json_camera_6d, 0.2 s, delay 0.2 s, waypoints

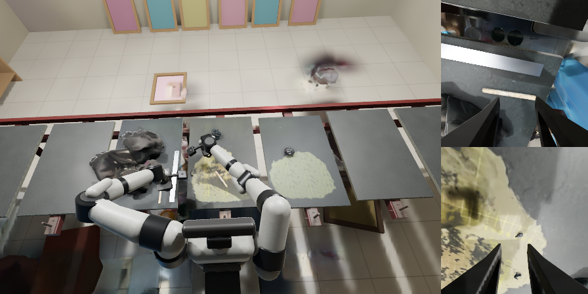R -72 41 1344, 4 53 85, -37 -78 50, 29. L -266 197 1170, 3 52 85, 22 83 -52, 38. Camera 1196, -2 -52 -85
{"right": {"position": [-0.072, 0.041, 1.344], "rotation": [-0.928, 0.334, -0.165, -0.370, -0.781, 0.503], "gripper": 0.029}, "left": {"position": [-0.266, 0.197, 1.170], "rotation": [0.975, -0.202, 0.093, 0.221, 0.828, -0.516], "gripper": 0.038}}

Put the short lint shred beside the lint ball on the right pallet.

{"right": {"position": [-0.075, 0.040, 1.344], "rotation": [-0.927, 0.335, -0.167, -0.373, -0.782, 0.500], "gripper": 0.028}, "left": {"position": [-0.266, 0.199, 1.170], "rotation": [0.976, -0.199, 0.093, 0.218, 0.826, -0.519], "gripper": 0.039}}
